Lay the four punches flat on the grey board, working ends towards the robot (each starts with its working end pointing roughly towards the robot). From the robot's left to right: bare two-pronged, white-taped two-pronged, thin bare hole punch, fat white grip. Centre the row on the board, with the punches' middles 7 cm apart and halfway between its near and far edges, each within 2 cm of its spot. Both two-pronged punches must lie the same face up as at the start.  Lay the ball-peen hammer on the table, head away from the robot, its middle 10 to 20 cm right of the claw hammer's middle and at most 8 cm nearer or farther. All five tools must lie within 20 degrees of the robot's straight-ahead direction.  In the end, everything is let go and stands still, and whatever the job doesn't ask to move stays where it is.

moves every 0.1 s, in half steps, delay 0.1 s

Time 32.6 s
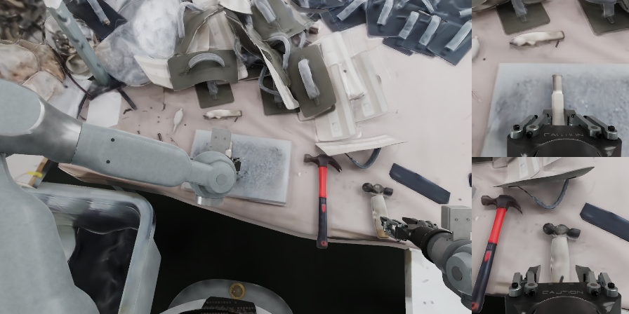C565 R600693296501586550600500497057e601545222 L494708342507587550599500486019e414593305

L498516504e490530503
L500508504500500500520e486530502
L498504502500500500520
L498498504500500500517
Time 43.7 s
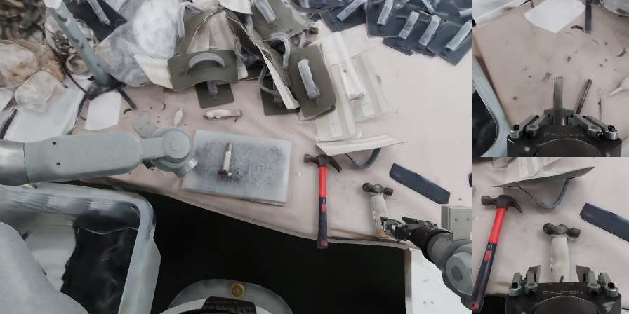C565 R600693296501586550600500497057e601545222 L441703344464587534569500573016e388606292

L508488501
hold
hold
L509498507502508502490e502494502
L533492529506530501490e509482505
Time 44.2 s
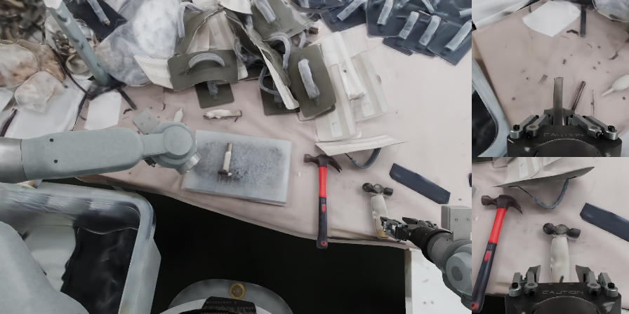C565 R600693296501586550600500497057e601545222 L443702346466586537573499568016e390602293

L566484547510556503490e515466508
L593482544510572503490e523454510
L613492520504582504490e527448509
L612500492498580504490e527446507
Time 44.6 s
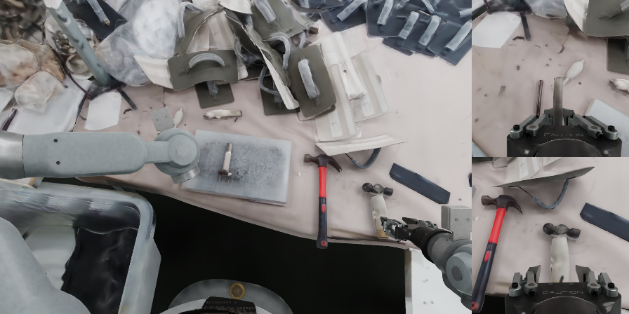C565 R600693296501586550600500497057e601545222 L461699353487584553596498527016e393596294

L597510465492572503490e526448503
L570512456490556503490e520456500
L535508468492532503490e512474499
L513502487498512502490e506490499
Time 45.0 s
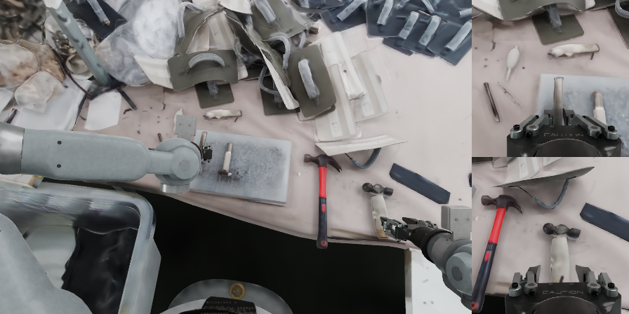C565 R600693296501586550600500497057e601545222 L477701346507587549599500487016e397588294

hold
hold
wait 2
L500508500
L500518500
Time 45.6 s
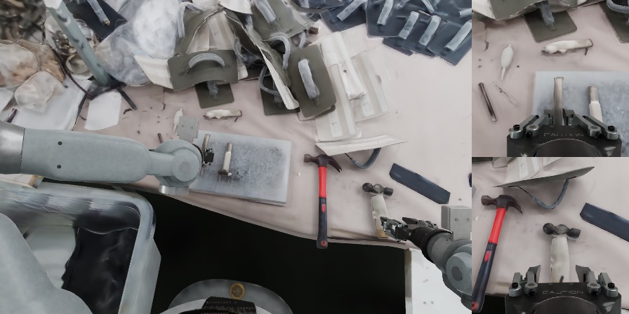C565 R600693296501586550600500497057e601545222 L477702345507587550599500486016e398588295

L498524498
L498522502
L498522502
L500524502e499522506
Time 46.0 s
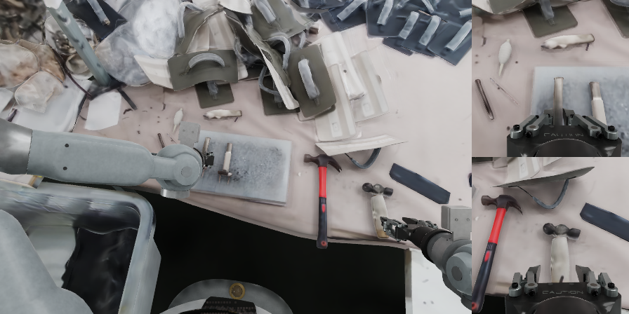C565 R600693296501586550600500497057e601545222 L477707345507587549599500486016e399590296

L500520502e498520504
L498514504
L499504506500500500520
L498502504500500500520
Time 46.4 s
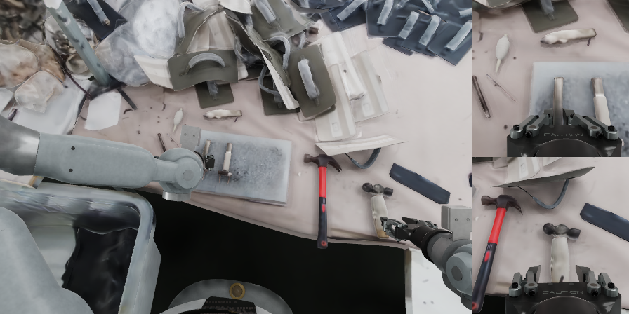C565 R600693296501586550600500497057e601545222 L477710345507587549599500486018e399592297

L500500502500500500517
L500500502500500500505
L500488502
L500476502
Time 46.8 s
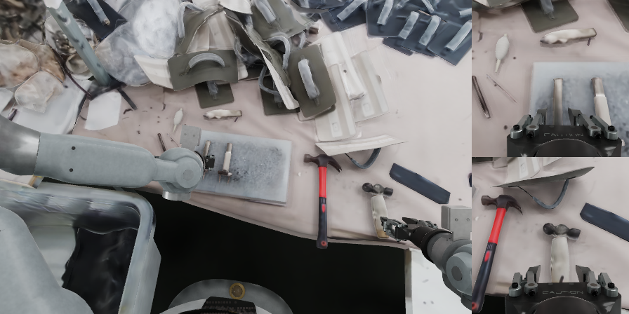C565 R600693296501586550600500497057e601545222 L477708345507587549599501485034e398591296

L500454500
L500440498
L502458500
L502488498e489504495
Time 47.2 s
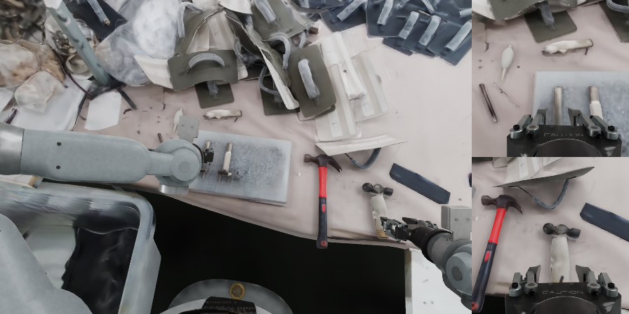C565 R600693296501586550600500497057e601545222 L477699346507586550599500485034e396588294

L497502494e492510499
L500502498
hold
hold
